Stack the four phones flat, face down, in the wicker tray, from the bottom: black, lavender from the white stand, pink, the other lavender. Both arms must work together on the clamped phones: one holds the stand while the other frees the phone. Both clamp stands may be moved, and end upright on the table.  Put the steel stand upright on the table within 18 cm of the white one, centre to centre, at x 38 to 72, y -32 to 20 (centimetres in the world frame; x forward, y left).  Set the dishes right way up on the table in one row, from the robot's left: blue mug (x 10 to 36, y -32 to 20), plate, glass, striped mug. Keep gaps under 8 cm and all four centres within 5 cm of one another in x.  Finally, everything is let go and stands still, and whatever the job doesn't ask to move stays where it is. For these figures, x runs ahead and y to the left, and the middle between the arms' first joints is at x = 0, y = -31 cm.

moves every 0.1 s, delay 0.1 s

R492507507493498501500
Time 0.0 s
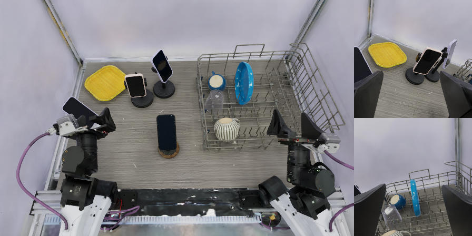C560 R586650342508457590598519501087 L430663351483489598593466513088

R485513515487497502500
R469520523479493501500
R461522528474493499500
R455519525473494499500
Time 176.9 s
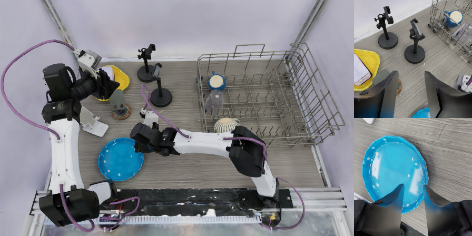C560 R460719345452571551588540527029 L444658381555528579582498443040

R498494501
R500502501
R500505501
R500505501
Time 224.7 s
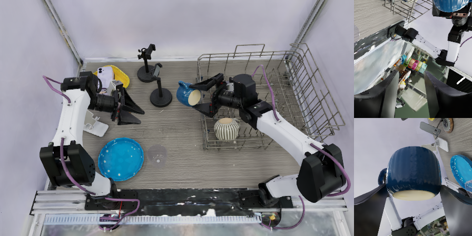C560 R512677374420532550514592463080 L470673352589545507541414531039

R474448450534477523490 L528487510497502492500
R477450448533478522490 L522494512499500494500
R482456453528481520490 L516498509499499495500
R485462458523484517490 L513501503499500496500
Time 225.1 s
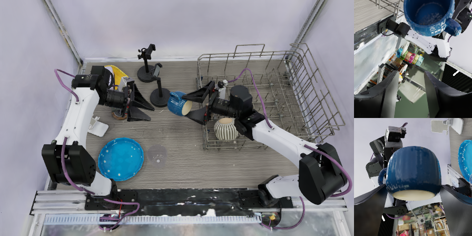C560 R505675363409515538507598480080 L478670353591541503538413532039

R491462470519489514490 L509498501500500496500
R495463480516492512490 L506495501501500497500
R498464486514495511490 L503494502501499497500
R499466488513496510490 L502495502501500497500
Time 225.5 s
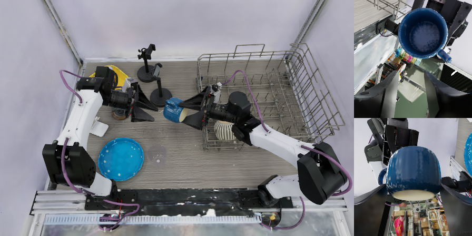C560 R502674357405507531503599488080 L481671353591540502537414533039

R499468489512496509490 L501496501501500497500
R499470489511497509490 L501496501
R500472490510497508490 L501496501
R500475492509498507490 L501496500
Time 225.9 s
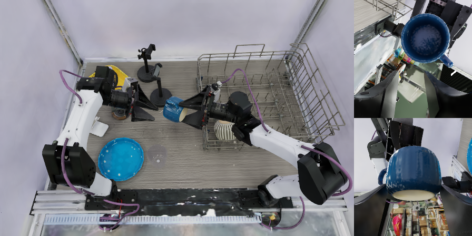C560 R502670355404502529500600493080 L481671354592539503536413533039

R500481495506499506490 L501498500
R500489499504500504490
R499496501
R500500503
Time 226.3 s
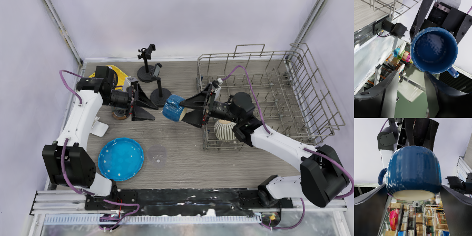C560 R502665353404494527494600501080 L481670354593538503535412533039

R500503503
R500504503
R500504503
R500505502
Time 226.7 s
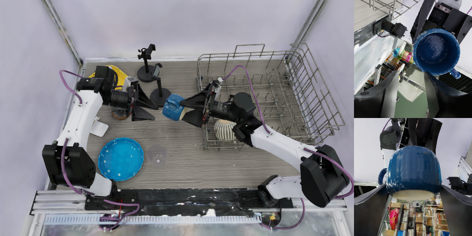C560 R502665353404494527494600501080 L481670354593538503535412533039

R500504502
R500504502
R499504502
R499504502
R500504502 L503499500499502497500
R500504502 L506499501499505493500
R500503501 L511501503497507490500
R500503501 L514505505495508488500
R500502501 L514509508495507490500
L513510508497505492500
